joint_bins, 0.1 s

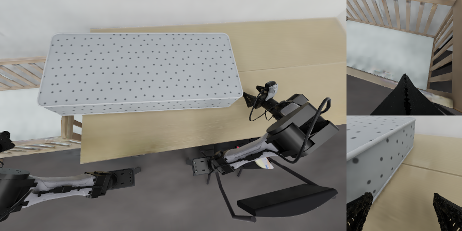R joints -60 113 66 -19 -67 -63, 332 -507 81, 87 32 -37, 33 -94 -3, 94. L joints 70 109 72 -19 36 45, 252 637 85, 71 21 -67, 25 -97 -4, 0. Camera 53 -5 711, 29 -11 -95, -14 -99 7

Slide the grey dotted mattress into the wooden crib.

132 132 132 135 129 136 255 128 128 129 127 128 128 0
